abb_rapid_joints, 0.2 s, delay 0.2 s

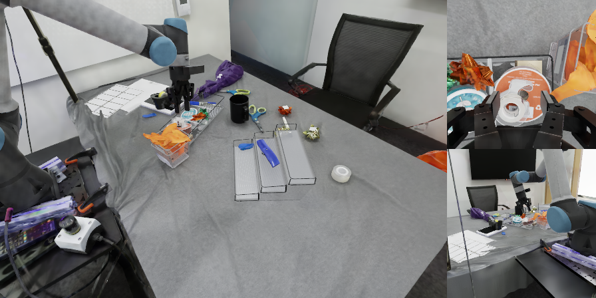R joints -186 -64 100 -114 -105 59, 561 11 125, -22 -24 -95, -86 -40 30, 48. Camera 264 -727 611, 40 62 -67, 81 -58 -6
MoveAbsJ [-186.0,-63.6,99.5,-114.3,-105.3,59.4], vmax, fine, tool0;
g_MoveTo 48.3;

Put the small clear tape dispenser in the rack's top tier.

MoveAbsJ [-186.9,-62.4,101.2,-117.3,-105.7,58.7], vmax, fine, tool0;
g_MoveTo 48.0;
